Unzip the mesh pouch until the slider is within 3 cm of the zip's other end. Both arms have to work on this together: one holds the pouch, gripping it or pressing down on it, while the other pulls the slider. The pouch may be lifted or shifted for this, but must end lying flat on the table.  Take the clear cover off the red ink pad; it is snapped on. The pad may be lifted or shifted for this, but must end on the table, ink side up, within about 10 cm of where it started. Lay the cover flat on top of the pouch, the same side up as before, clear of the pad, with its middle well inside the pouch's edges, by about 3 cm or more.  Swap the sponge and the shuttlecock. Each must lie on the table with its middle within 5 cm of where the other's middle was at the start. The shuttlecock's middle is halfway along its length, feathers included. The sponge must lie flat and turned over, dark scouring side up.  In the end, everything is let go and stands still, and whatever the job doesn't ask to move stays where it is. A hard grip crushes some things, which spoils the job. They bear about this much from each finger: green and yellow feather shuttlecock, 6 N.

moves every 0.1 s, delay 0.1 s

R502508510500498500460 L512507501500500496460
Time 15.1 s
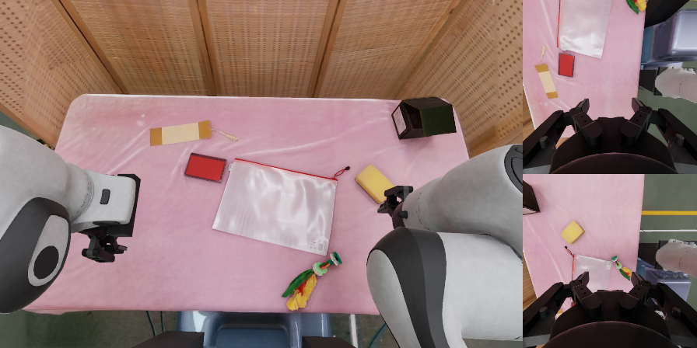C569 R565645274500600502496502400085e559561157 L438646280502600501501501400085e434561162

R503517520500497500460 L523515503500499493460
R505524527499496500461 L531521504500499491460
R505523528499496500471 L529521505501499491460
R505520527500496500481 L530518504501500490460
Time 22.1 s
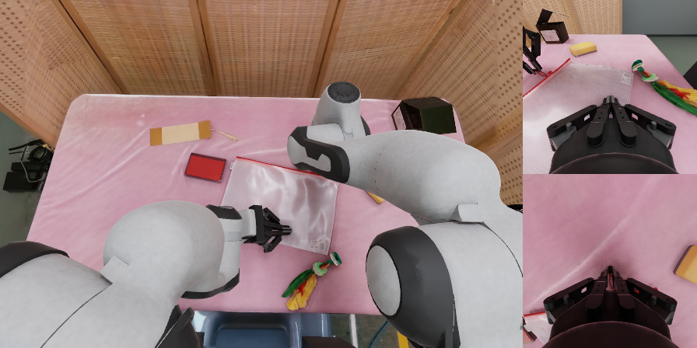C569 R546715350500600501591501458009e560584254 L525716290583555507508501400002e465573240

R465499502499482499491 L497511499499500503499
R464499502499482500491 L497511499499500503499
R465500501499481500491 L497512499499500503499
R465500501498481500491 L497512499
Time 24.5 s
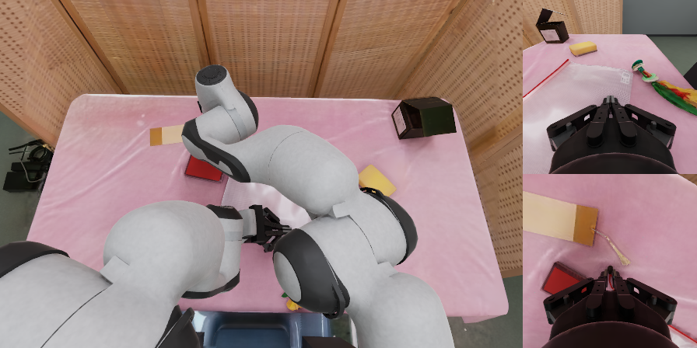C569 R477715360500600500593500537009e535610264 L525716290583555507508501400002e465573240

R493498501 L496511498
R491498502 L496511498
R493499502 L496511498
R497499501 L496511498
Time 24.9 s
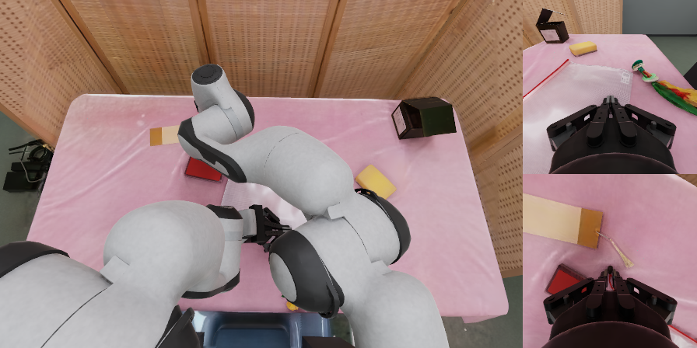C569 R474715360500600500593500537009e534612264 L525716290583555507508501400002e465573240

L496511498
R499498500 L496511498
L496511498
L496511498
L496511498
L496511498
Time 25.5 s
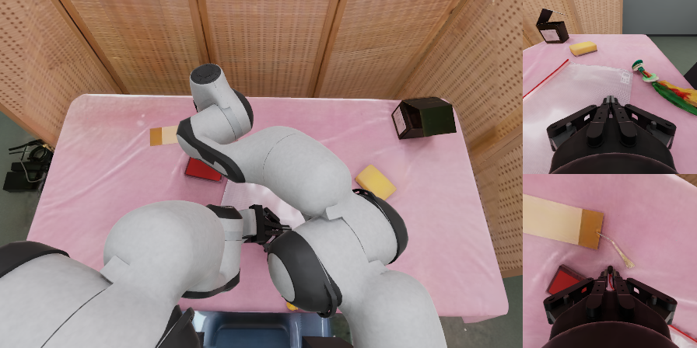C569 R474715360500600500593500537009e533612264 L525716290583555507508501400002e465573240

L496511498
L496511497
L496511497
L496511497
R500496500500499500540 L497508498499500503540
R501493500500499500540 L498504498499500503540
R501488499500506500540 L499500498499501502540
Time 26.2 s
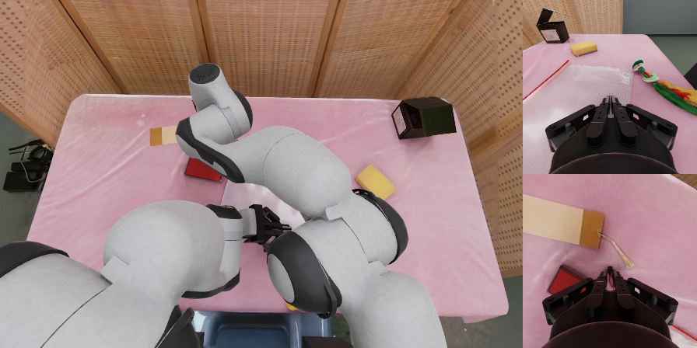C569 R474713361500600500593500537021e533611263 L525715291582556508509501400013e464573239

R502489497499513500540 L500497497499501502540
R502494495499516499540 L500491496498502501540
R501497492498517499540 L500485499498504502540
R501501492498518499537 L492479501497507502540
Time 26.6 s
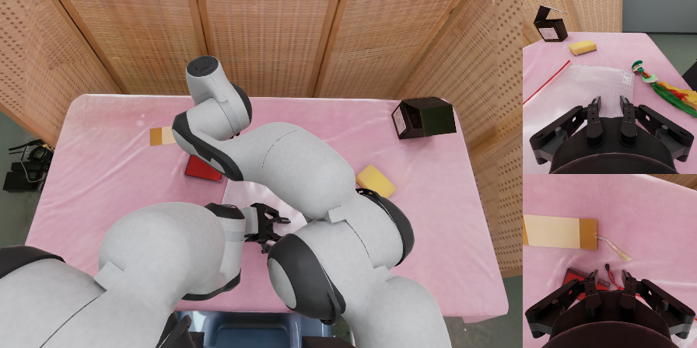C569 R474708359501600499599499515057e533608262 L526713290581558504506499400048e463571238

R502502494499518499528 L483478504496509503537
R502503495499518498518 L472485508497506502528
R500503493499518499509 L468495509498503500520
R500502493499518499500 L467501508499501500511
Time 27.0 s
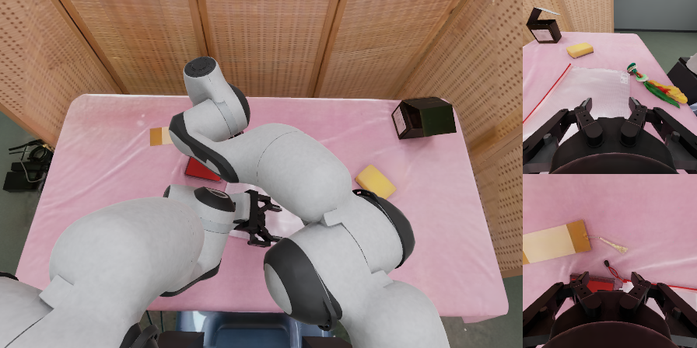C569 R473708356502600497599498487085e532606261 L516707294580560496498496400083e458568236

R502502494499518499500 L468500508
R502503494499518499500 L468498510
R501504492499519499500 L468498509499502500500
R501503492499518499500 L467499509
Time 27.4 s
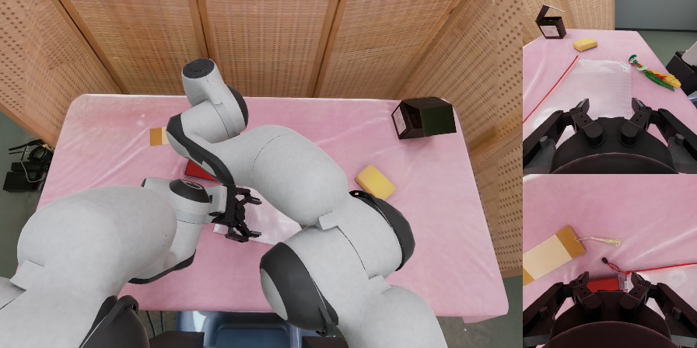C569 R474708354502600495591496460085e530604260 L502707298579561495497496400085e453568238

R501502493499518499500 L468499510
R501503493499518499500 L468499509
R502503492498518499500 L468499509499502500500
R501503492499518499500 L467499509
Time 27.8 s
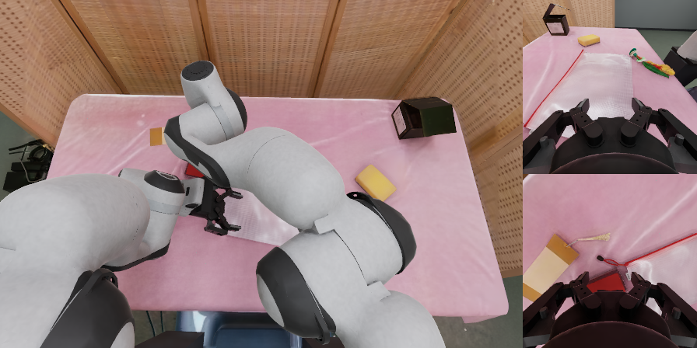C569 R473708351502600493577494436085e529602258 L488707302579561494496496400085e449569241

R501502493499518499500 L467500510
R501503492499518498500 L468500509499502500500
R501503492499518499500 L469499510
R501503493499519499500 L469499513
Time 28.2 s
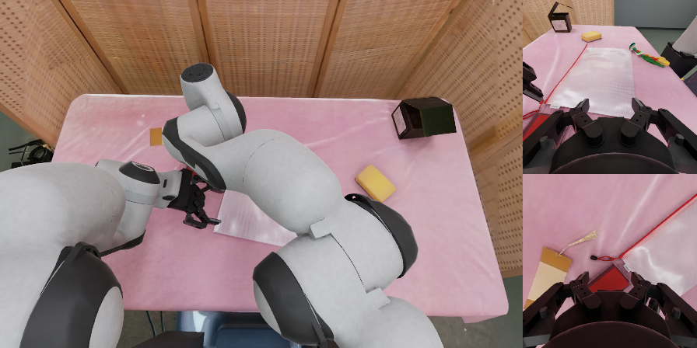C569 R473708348502600491556492417085e528600257 L474707307579561493494495400085e445571245

R501503493499518499500 L469499513498501500500
R501503493499518499500 L471499516
R500503493499518499500 L473499519498502500500
R501503494499518499500 L476499523498503501500
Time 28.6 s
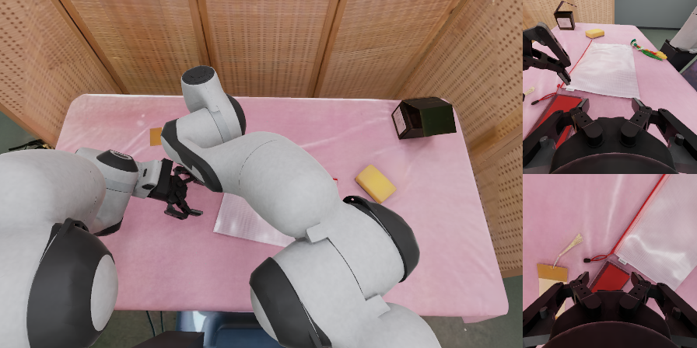C569 R473708345501599490530490405085e527598255 L462707314578561491494494400085e441575250

R501503494499518499500 L477499524498505501500
R500504495499518499500 L482498528498505501500
R500504495499518499500 L484499529497504501500
R499504496499518499500 L488500531497504502500
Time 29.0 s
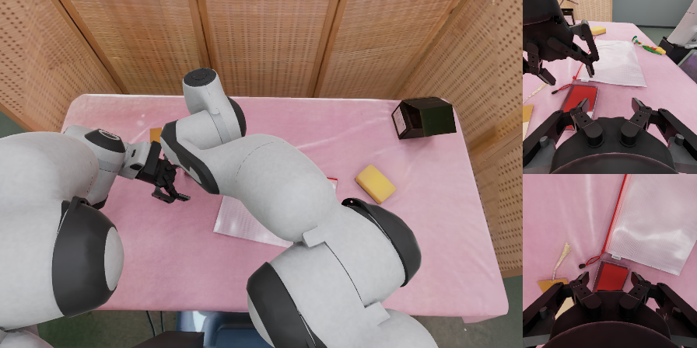C569 R472708343499599488503488401085e526597254 L453707326577562486488492401085e439582257

R500504496499518499500 L490499532497504501500
R500503498500510499500 L495498519498503501500
R498504496500506500500 L494499515498503500500
R496506495500506500500 L495499515498502501500
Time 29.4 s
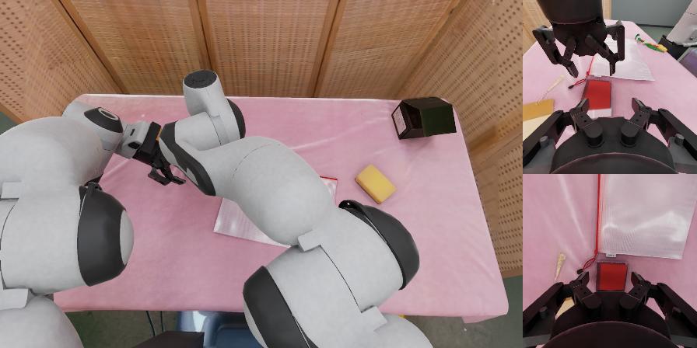C569 R471708342498599488485488402085e525597253 L451707335575563481484490402085e437590263

R496507495499505500500 L494499521498503501500
R499505498 L496499512
R496506501 L499501507
R493508502 L500502507
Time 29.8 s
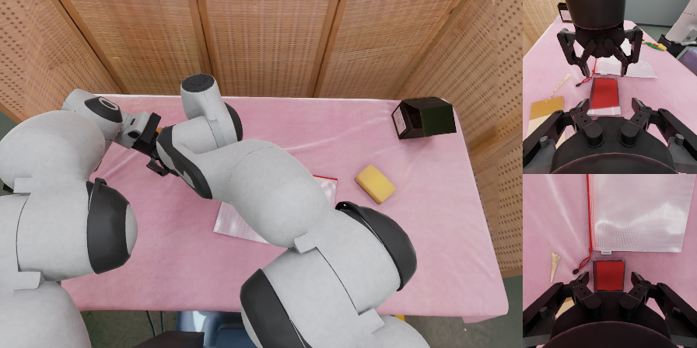C569 R470709340497599488480488403085e524597253 L449707341574563479481489402085e436594266

R491509501 L501504509499501501500
R493508501 L501503507
R497505501 L500501505
R497505502 L501502501
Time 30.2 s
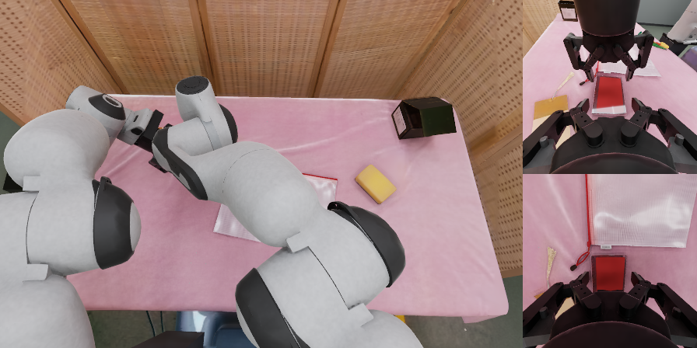C569 R466711341497599488480488403085e523600254 L450709345574564478481489402085e436597267

R495507501 L503504499
R494507501 L505505498
R497506501 L504503499
R500503501
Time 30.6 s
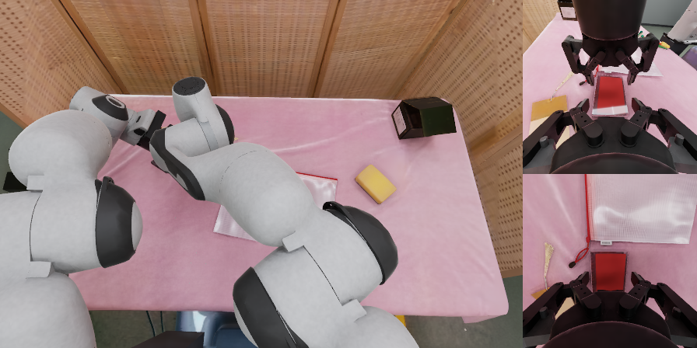C569 R464713341497599488480487403085e522602254 L451710344574564478480488403085e436598268

R502503501
R502503501
R502503500
R501502501
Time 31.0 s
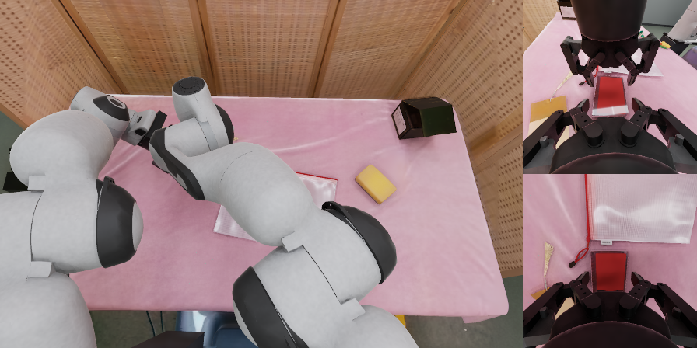C569 R464713341497599487480487403085e522602254 L451710344574564478481488403085e436598268

hold
hold
hold
hold
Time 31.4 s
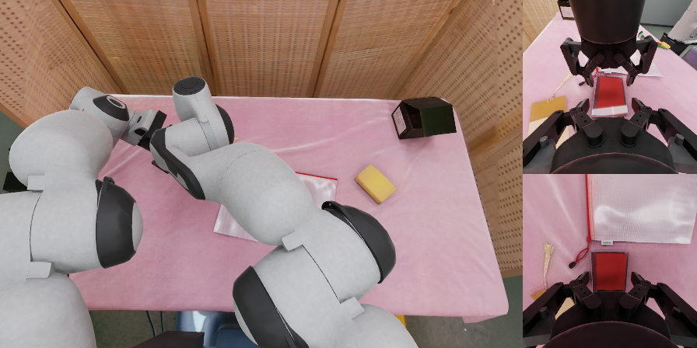C569 R464714341497599487480487403085e522603255 L451710344574564478481488403085e436598268

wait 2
R499506500500501500500
R498512501
R498513500
R498510499
R499502497
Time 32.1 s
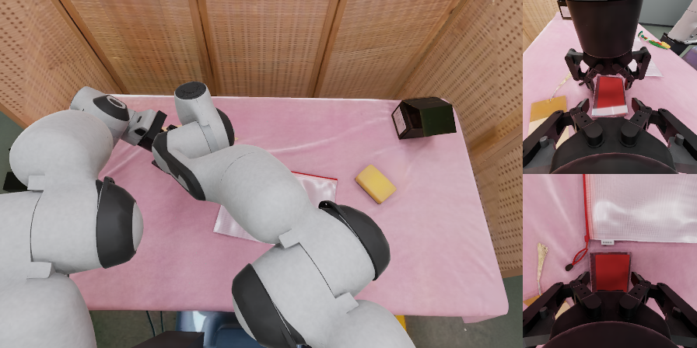C569 R464718341497599487480487403085e521605255 L451710344574564478481488403085e436598268

R499500496
R499501496503501499500
R499502498506501499500
R501503498507500498500
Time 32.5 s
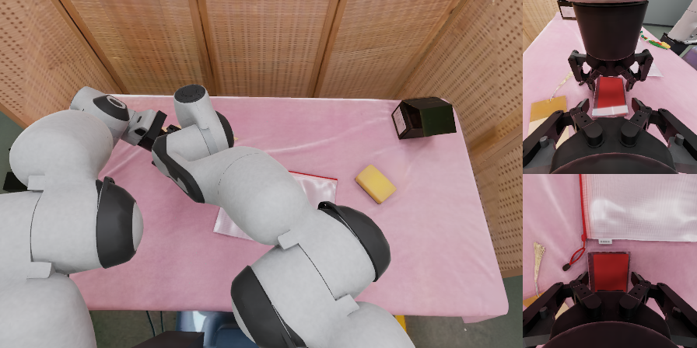C569 R463718340498600491479491403085e520603254 L451710344574564478481488403085e436598268

R502503498507500498500
R502503500506500498500
R501503500505500499500
R501504499
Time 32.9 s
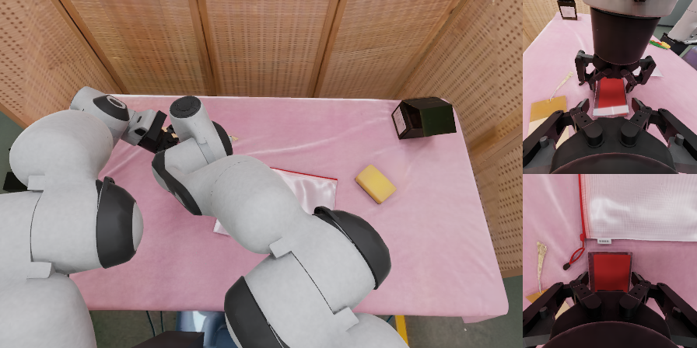C569 R463720340500600499480499402085e519601252 L451710344574564478481488403085e436598268

R502503500
R502504500
R500504500
R500505500
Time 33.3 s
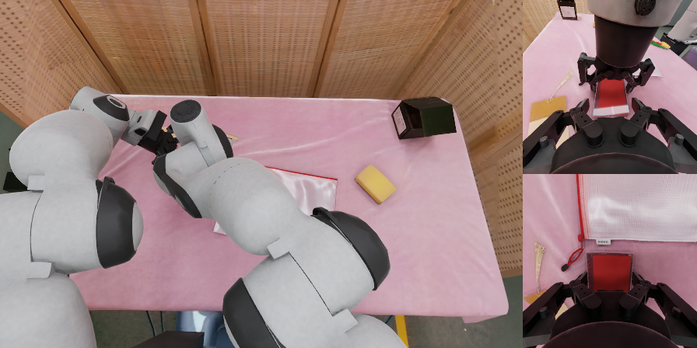C569 R464721340500600499479499402085e519601252 L451710344574564478481488403085e436598268

R500506500
R500507500
R500509500
R500508500
R500508500
R500508500
R500508500
R500508500
R500508500
R500508500
R500508500
R500509500 L505505498500501500500
R500510500 L511511496
R500511500 L510515497
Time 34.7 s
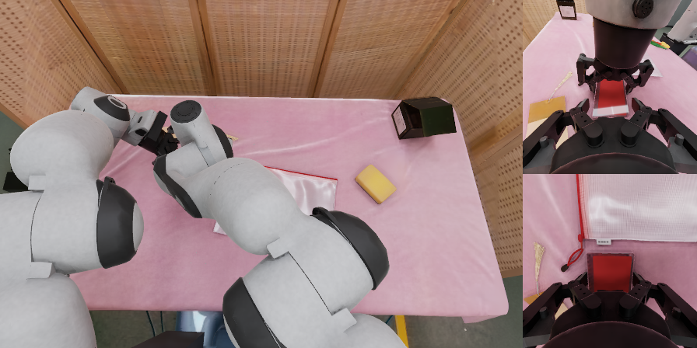C569 R464721340500600499479499402085e519601252 L453712343573564477480488403085e436598268

R500511500 L505514500500501500500
R500512500 L499508500
R500512500 L498504499
R500511500 L499502497
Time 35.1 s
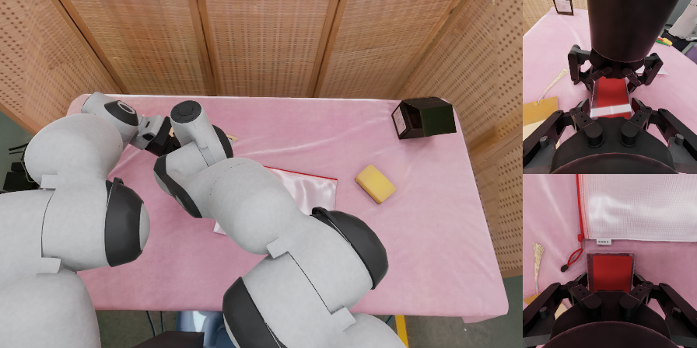C569 R464722340500600499479499402085e519601252 L454716342573564476479487403085e437600269

R500511500 L499501497502500499500
R500511500 L500501498504500499500
R500511500 L500502498506499498500
R500511500 L500502498506500498500
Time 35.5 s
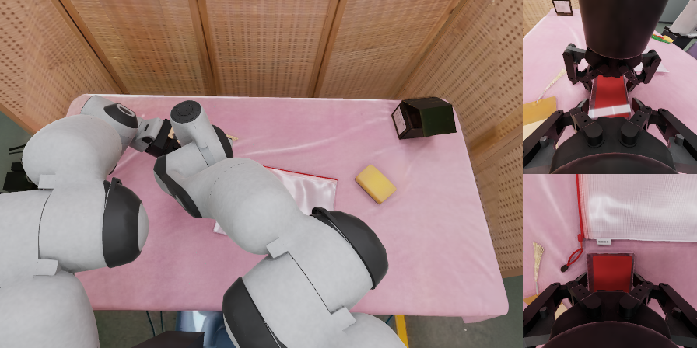C569 R464722340500600499479499402085e519601252 L454717342573565479479492403085e437599268

R500511500 L500502498506500498500
R500511500 L500502499505500498480
R500511500 L500501499503500498480
R500511500 L501501498501500499483
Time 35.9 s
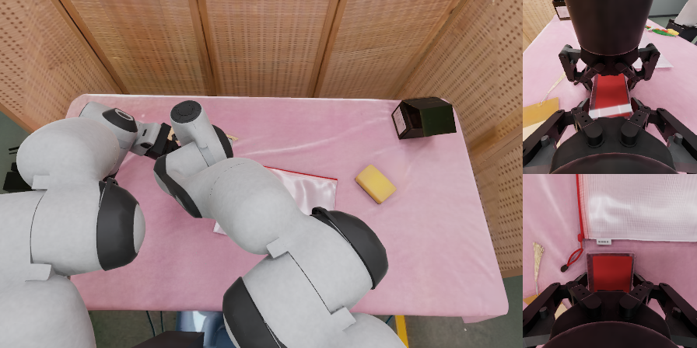C569 R464722340500600499479499402085e519601252 L454717342575564484479499402081e437597267

R500511500 L501502498500500500484
R500511500 L501502498500500500484
R500511500 L501502498
R500511500 L501498498
R500511500 L501494498
R500511500 L501491498
R500511500 L501488498
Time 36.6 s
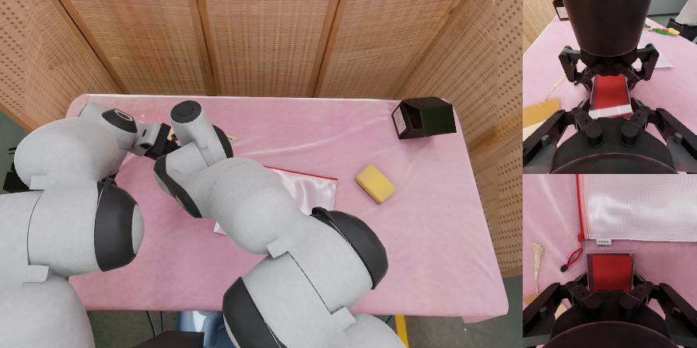C569 R464722340500600499479499402085e519601252 L454717342574565484479500402081e437596267

R500511500 L501487498
R500511500 L501486498
R500511500 L501485498
R500511500 L500488499
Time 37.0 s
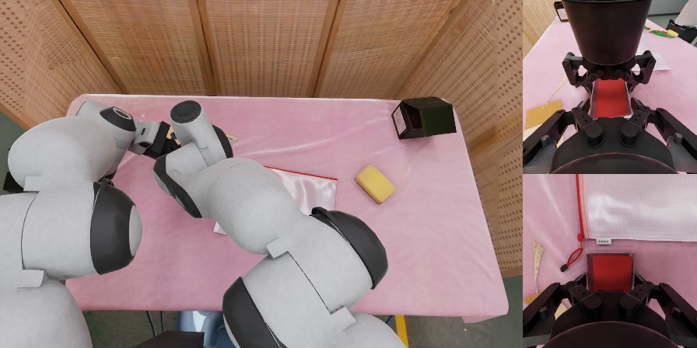C569 R464722340500600499479499402085e519601252 L454713342575564484479500402081e437594266

R501511500 L499497500
R501511500
R500511500
R500511500
R501511500
R501511500
R500511500
R500511500
R500503500 L500499500
R500495500
R502480499
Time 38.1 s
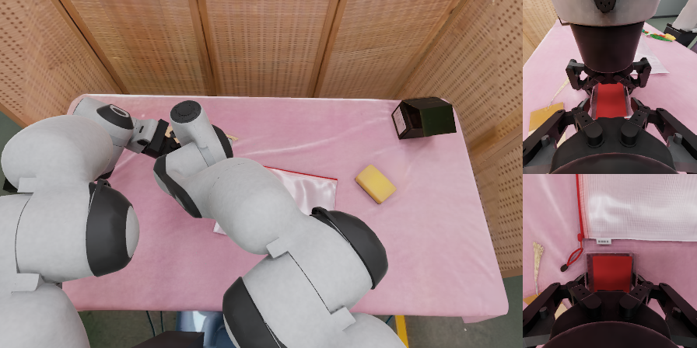C569 R463722340500600499479499402085e519600251 L454712342575564484479500402081e437593265

R504467499 L500498500
R505471499
R509475498 L502497498
R513477497500501499500 L505496497
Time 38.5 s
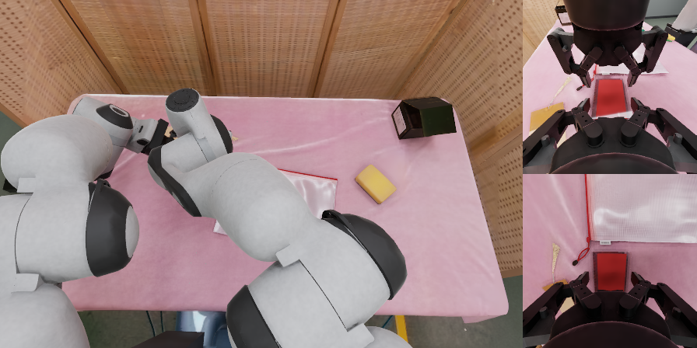C569 R465710340500600500479499402085e521593248 L454711342575564484479499402081e437593265

R512477497 L505496498
R520484497500503499500 L514492494
R529498495500504499500 L523488488
R538502495500505500500 L531490484
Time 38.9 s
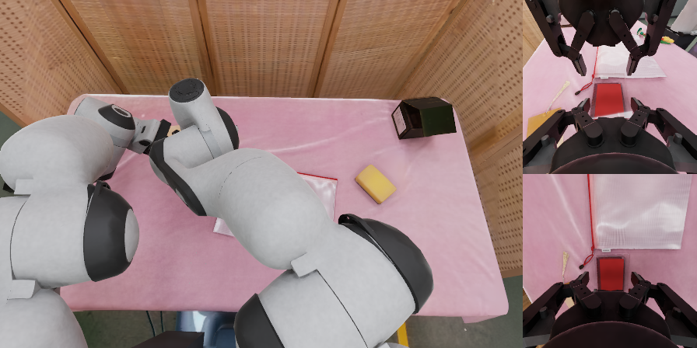C569 R473704339501600499475499403085e525587246 L459708338575564483478499402081e439589263

R536497495501505501500 L531495485
R533498494501505501500 L529501485
R533501493501505500500 L530500484
R534501494500505500500 L531498485
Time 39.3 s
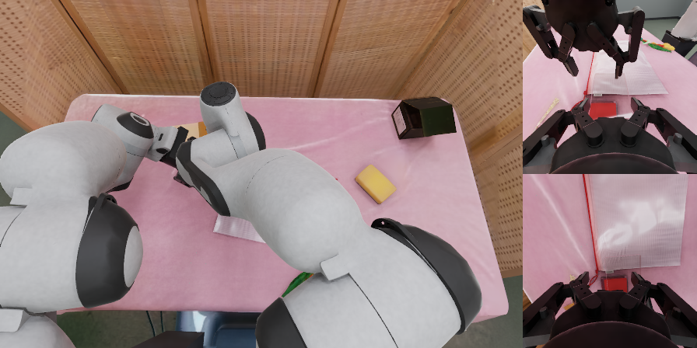C569 R488703337500600500468500405085e531581244 L472707331575564483478499402081e443583258

R534499495500505500500 L531499485
R533498495500504501500 L529500485
R533499494500504500500 L529500484
R534500494500505500500 L530499484
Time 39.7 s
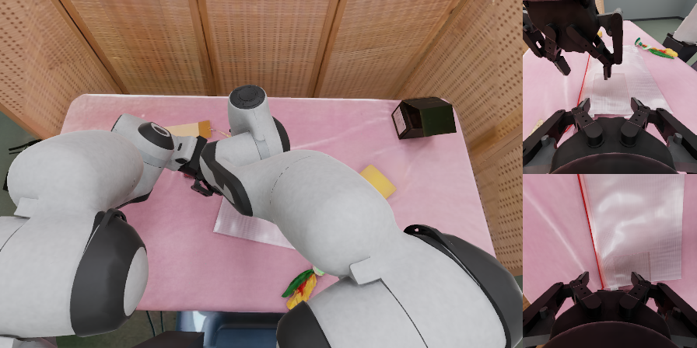C569 R502703335500600499461499408085e536577242 L485707324575564483478499402081e447579254

R534500495501505500500 L531499485
R534500494501505501500 L531500485
R534499494500505501500 L530500485
R534499494500505500500 L529500485
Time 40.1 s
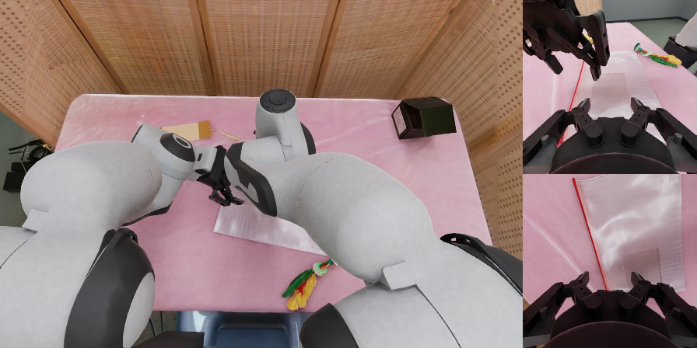C569 R517703333500600499454499411085e541573240 L498707317575564483478499402081e451577250

R533499495501505500500 L530500485
R533500494501504500500 L527504487
R534499494500504500500 L523509489
R534499495500505500500 L512516495
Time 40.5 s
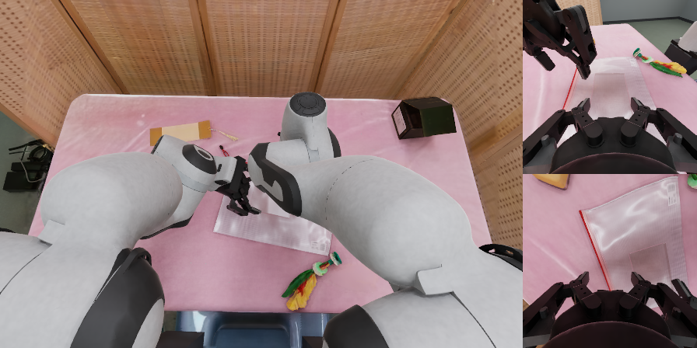C569 R531703332501600499448500414085e545571238 L509709311574565483479499402081e454576248

R533499495500505501500 L504521499
R533500494501505501500 L500518502
R534500495501505500500 L501511503
R533500495500505500500 L502506503
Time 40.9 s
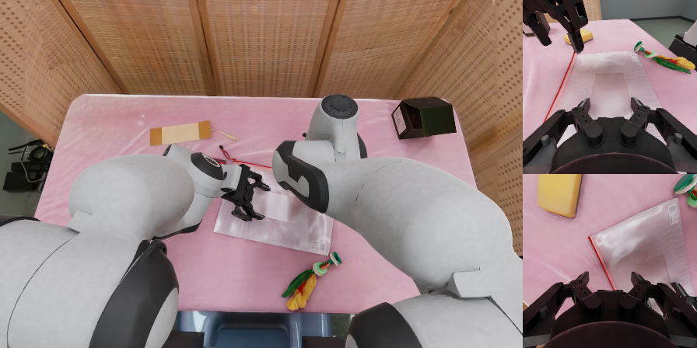C569 R546703330500600500442500419085e550569237 L510716310575564483479499402081e456579251

R532499494500504500500 L501506502
R533499494500504500500 L501506502
R534499494500505500500 L500504502
R533500495500505500500 L500502502501500500514
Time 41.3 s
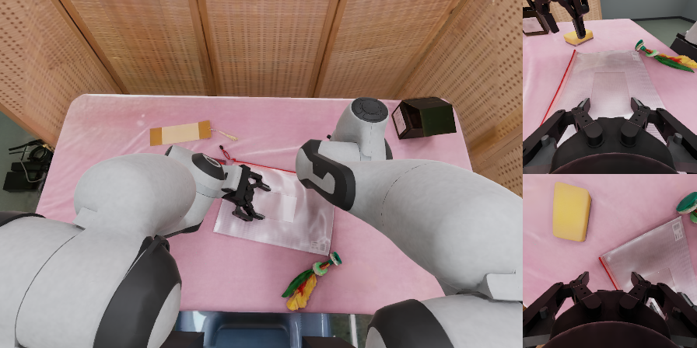C569 R560702328501600499436500423085e554568236 L510717310575564483479499402081e456580252

R533500496501505501500 L500501502
R533499495501505501500 L500500501
R533499494500505500500 L500498501
R533499494500505500500 L499493501
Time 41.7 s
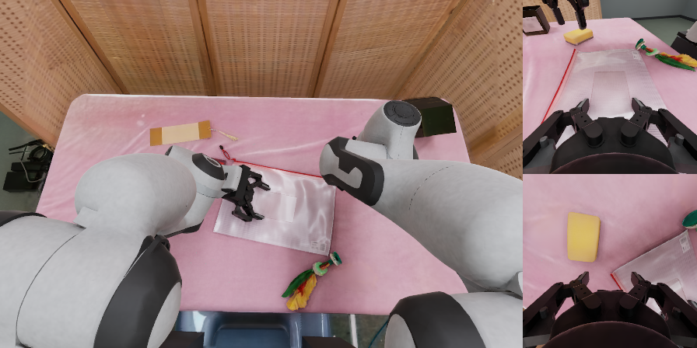C569 R575702326500600500430500428085e558567236 L510717311575564484479500402085e456580252

R533500495500504500500 L497489501
R534500495500504500500 L496485500
R530500496500504500500 L496485499
R518500498 L498489499
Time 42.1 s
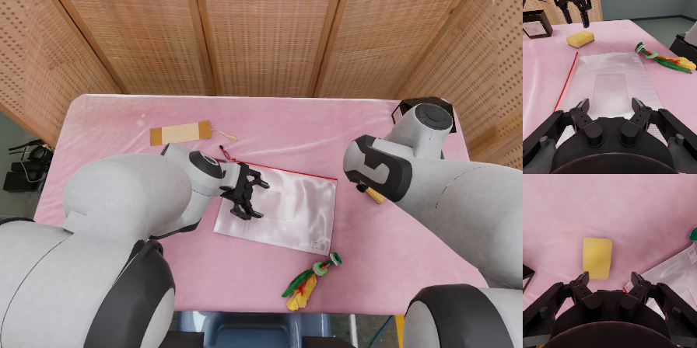C569 R589702324500600499426500433085e561567236 L509713311575564484479500402085e455578250

R513500498500502500500 L499487499
R513500498500503500500 L499484499
R516500498500503500500 L499481499
R513500499 L498486498
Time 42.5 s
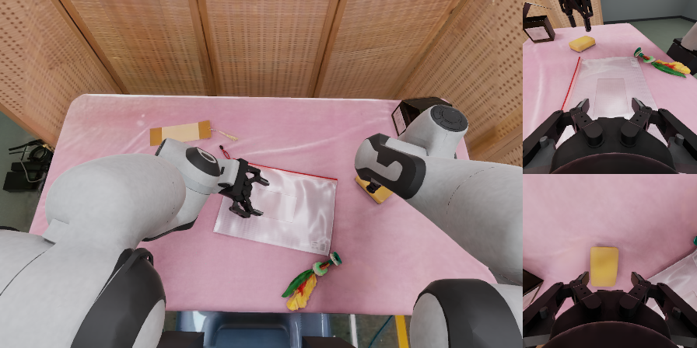C569 R595702323500600500424500436085e563568236 L509707312575564484479500402085e454575247

R507501499 L499491498
R504501499500501500500 L499492499
R505500499 L500490499
R505500499 L499491499
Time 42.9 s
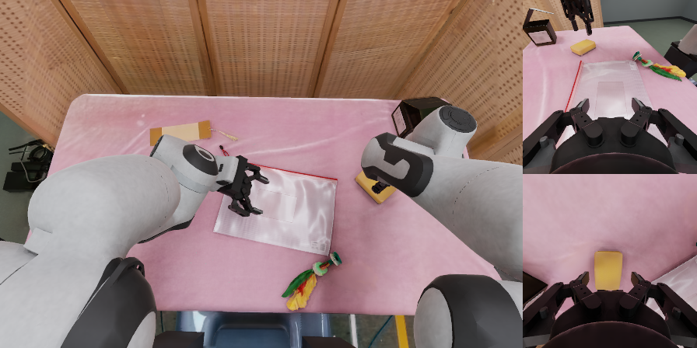C569 R598702323500600499423500436085e564568236 L509703312575564484479500402085e453573245

R505500499500501501500 L499492499
R505500499 L499492499
R503500500 L499494498
L499497498
